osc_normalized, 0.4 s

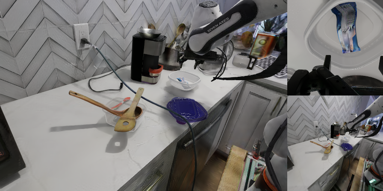R 485 -354 124, 21 -36 -91, 85 53 -2, 71. Camera 184 519 465, 47 -72 -52, -81 -58 7

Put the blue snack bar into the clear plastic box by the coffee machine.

[0.001, -0.003, 0.023, -0.001, -0.005, 0.009, -1.00]
